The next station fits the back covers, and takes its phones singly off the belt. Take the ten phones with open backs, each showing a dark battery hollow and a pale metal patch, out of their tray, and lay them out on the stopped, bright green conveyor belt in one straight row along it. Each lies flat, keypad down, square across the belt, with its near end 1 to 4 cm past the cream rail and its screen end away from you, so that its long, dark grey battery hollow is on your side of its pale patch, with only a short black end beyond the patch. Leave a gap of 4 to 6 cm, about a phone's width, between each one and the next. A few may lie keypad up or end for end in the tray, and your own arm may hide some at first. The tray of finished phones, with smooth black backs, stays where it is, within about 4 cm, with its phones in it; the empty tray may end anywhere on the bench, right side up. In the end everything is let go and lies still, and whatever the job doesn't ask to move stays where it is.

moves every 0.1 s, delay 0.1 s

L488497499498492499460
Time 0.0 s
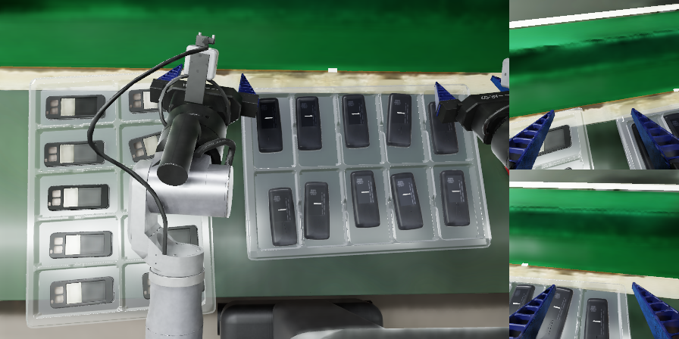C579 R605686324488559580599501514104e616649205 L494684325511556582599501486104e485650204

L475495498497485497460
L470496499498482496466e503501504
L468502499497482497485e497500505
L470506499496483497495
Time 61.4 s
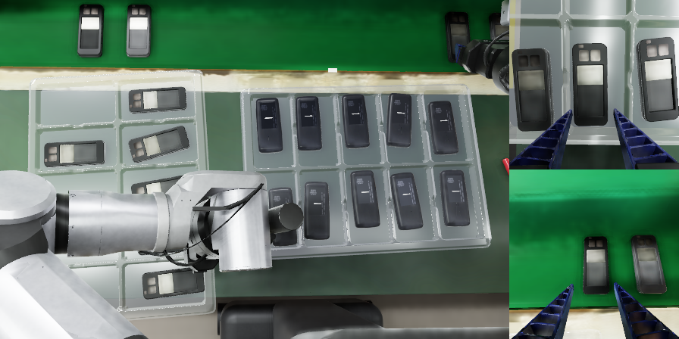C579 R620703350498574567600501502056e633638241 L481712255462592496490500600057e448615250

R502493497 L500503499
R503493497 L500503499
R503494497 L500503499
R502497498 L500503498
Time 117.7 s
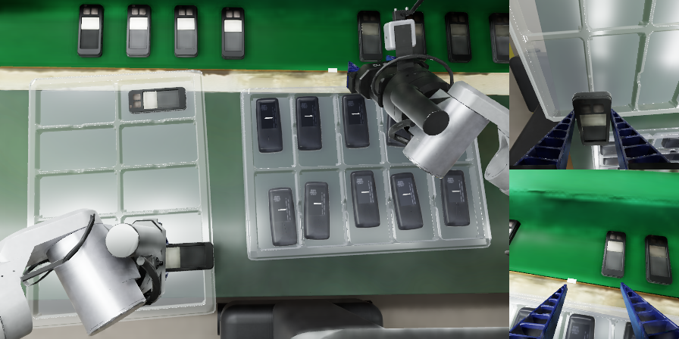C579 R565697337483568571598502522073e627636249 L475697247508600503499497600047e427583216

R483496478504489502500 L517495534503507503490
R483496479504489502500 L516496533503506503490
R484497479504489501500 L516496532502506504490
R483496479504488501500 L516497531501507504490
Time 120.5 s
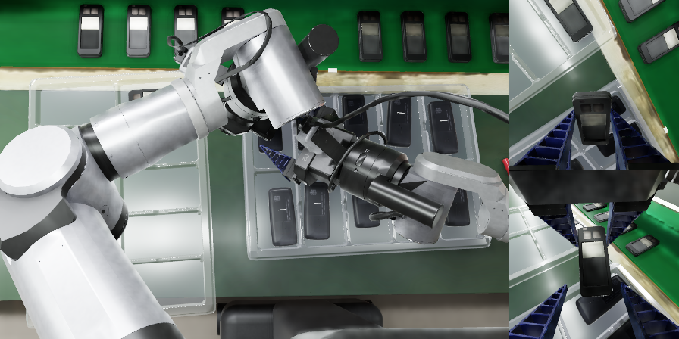C579 R518694303424544547549492587073e629637245 L505691310484597518548492587047e461614262

R494503503 Le498493503
R494503503 Le498493503
R496502502 L499499501
R498501501
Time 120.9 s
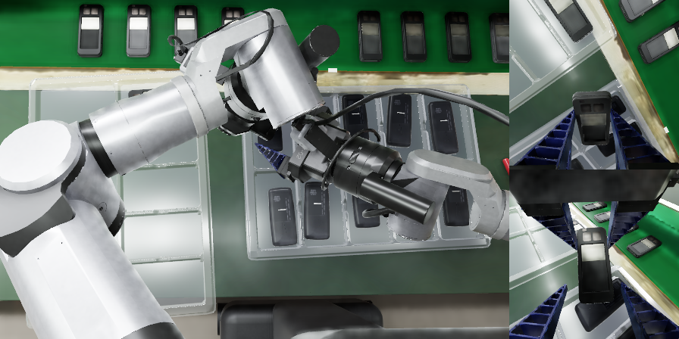C579 R516695305424544547549492587073e627638246 L505691310484597518548492587047e461612263

hold
R498499499
hold
hold
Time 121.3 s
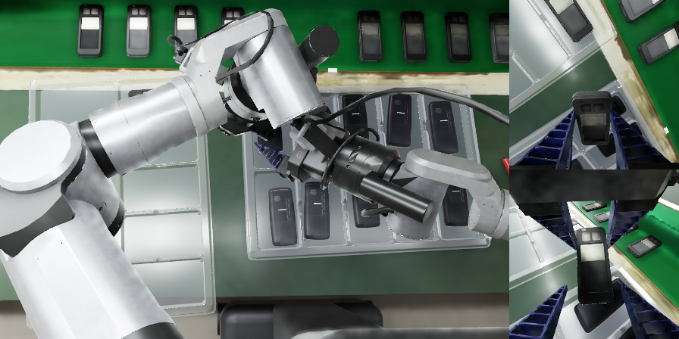C579 R516695305424544547549492587073e627638246 L505691310484597518548492587047e461612263

hold
hold
hold
R501500501500500500464
R502500503500500500464
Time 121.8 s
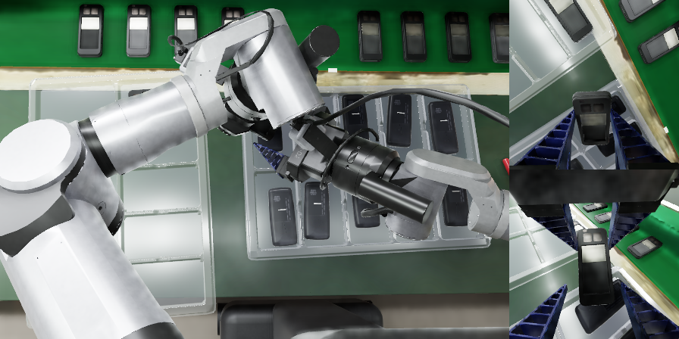C579 R516695305424544547549492587067e626638246 L505691310484597518548492587047e461612263

R502500503500500500477
R500500501500500501491
R501500501500500501491
R501500501500500500491
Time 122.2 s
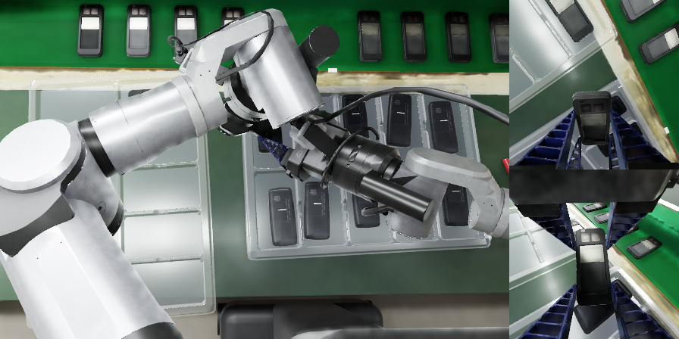C579 R516695305423544547549492587047e626638247 L505691310483597518548492587047e461612263

hold
hold
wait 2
L500500501500500500514
L500500500500500500511
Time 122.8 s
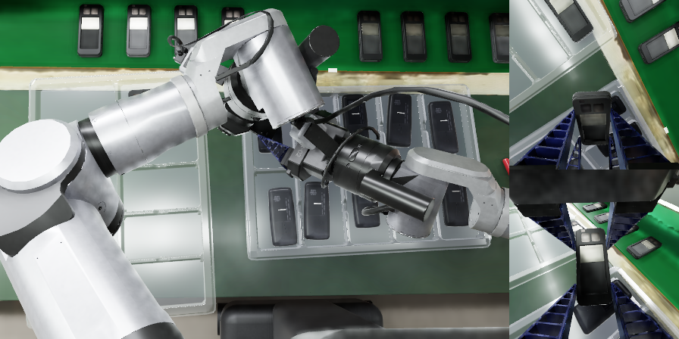C579 R516695305423544547549492587047e627638247 L505691310484597518548492587048e461612263

L500500500500500500507
hold
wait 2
R505502497 L493487502
R511505494 L486474505
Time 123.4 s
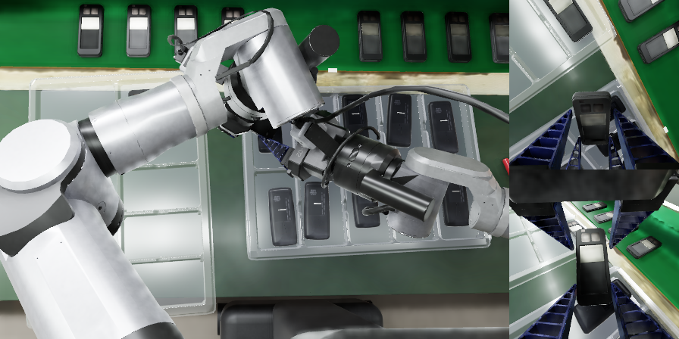C579 R517695305423544547549492587047e627638246 L504690310484597517549492587057e460611263

R509505494 L488477507
R516501505497506500490 L485492507500497501500
R525499515494513500490 L477502509500493503500
R528500522493516500490 L472508511500491505500
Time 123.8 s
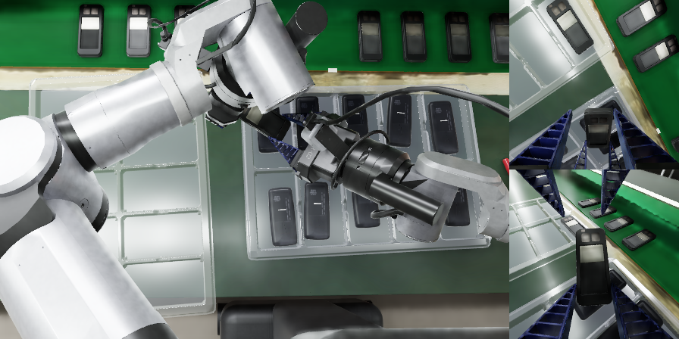C579 R523697306427546550554494584047e630638244 L499684313482597518546492588057e458608263

R524500523493515500490 L473512510499492505500
R523500527494515500490 L475516508499492504500
R521500528494516500490 L476517509500492504500
R520502528493516500490 L478520506499491505500
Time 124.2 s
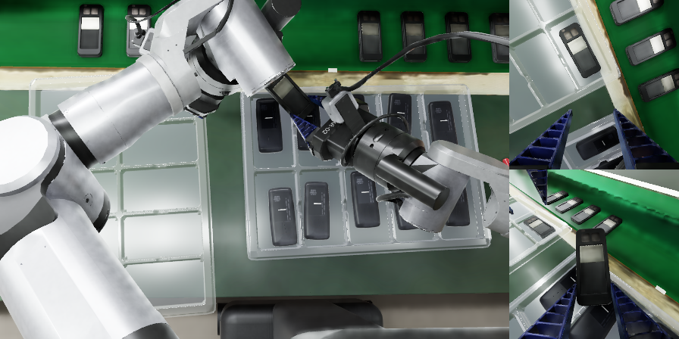C579 R534697317440552561571501570047e630638243 L488689317474595515536495593057e458609263

R519503529493515500490 L479520505499491505500
R518503531494515500490 L482518505500492504500
R518503532494516500490e480503506 L483516505500492504500
R517505531493516499490e477502508 L487515502499491505500
